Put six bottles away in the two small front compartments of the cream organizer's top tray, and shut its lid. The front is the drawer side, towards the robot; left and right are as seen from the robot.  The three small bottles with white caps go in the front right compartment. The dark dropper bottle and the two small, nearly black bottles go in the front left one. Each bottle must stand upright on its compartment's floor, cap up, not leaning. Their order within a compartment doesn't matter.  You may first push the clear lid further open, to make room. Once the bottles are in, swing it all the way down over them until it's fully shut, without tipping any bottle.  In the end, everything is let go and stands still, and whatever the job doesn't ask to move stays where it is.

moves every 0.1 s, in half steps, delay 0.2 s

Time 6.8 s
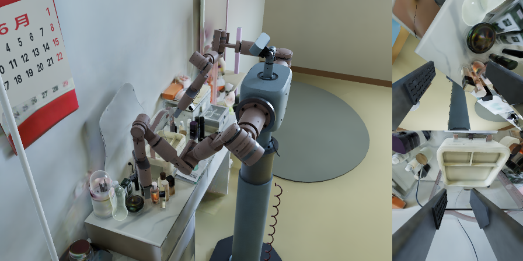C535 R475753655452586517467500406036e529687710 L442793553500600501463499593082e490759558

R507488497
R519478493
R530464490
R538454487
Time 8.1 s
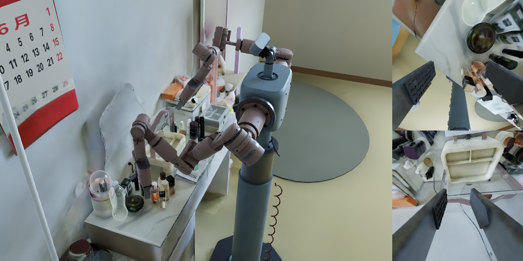C535 R478741659454586520452495413036e530684709 L442793553500600501463499593082e490759558

R522488612478576489500e500542526
R520498572485550491500e501528519
R509502529493520494500e500512506
R502500506
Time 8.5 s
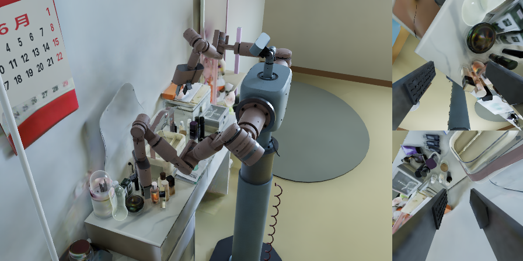C535 R480736682472592527412487454036e529693715 L442793553500600501463499593082e490759558

hold
hold
hold
R493524516497512499500e500516504
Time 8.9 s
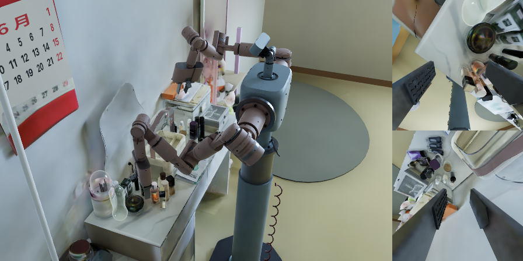C535 R480736685474593527410487459036e529695716 L442793553500600501463499593082e490759558

R479590556495544493500e502556516
R481674607495576487500e509604529
R509738651503594481500e521636537
R551760669515594479500e533644534
R580730651521576478500e538624525
